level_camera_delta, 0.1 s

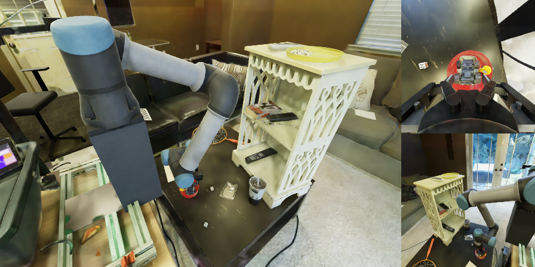R -85 849 676, -12 99 -2, -97 -12 -23, 72. Camera 907, -2 58 81, 100 3 0

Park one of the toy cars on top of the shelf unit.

R501500500500500500459
